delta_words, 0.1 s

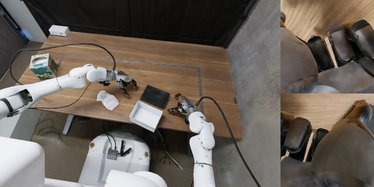R 200 845 408, -44 88 17, -49 -7 -87, 92, tips -32 -118 241, -30 -225 239, -3 -143 149, 20 -139 146, 38 -146 136. L -64 833 499, 28 90 -34, 52 16 84, 58, tips -26 129 243, -27 198 243, -4 148 150, 15 150 144, 34 154 132. Camera 876, 0 87 50, 100 0 0

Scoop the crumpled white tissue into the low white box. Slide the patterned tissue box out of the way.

R left 2 up 5 near 19 tipnear 2 cw 3 tipleft 5 open 3t500500500 L left 25 up 22 away 9 tipaway 1 ccw 2 tipleft 2 open 2t500500500
